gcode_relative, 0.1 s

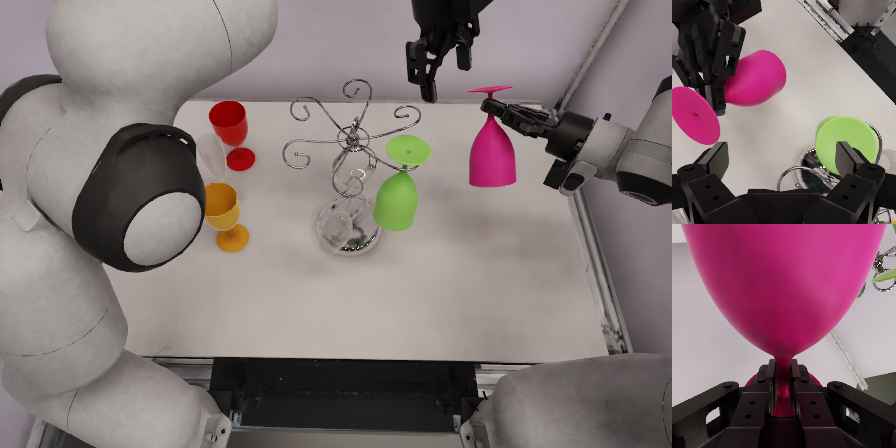R 487 -249 349, 53 85 -5, -70 47 54, 9. L 454 -147 437, -20 -26 -95, -76 65 -2, 85. Camera -98 9 947, 50 2 -87, 3 -100 -1

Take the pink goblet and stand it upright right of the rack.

T1 G91 G1 X6.4 Y-2.0 Z-4.1 A3.0 B6.1 C-1.4 S0.0
T2 G91 G1 X-3.7 Y3.0 Z-0.9 A0.5 B-0.6 C-4.0 S85.0
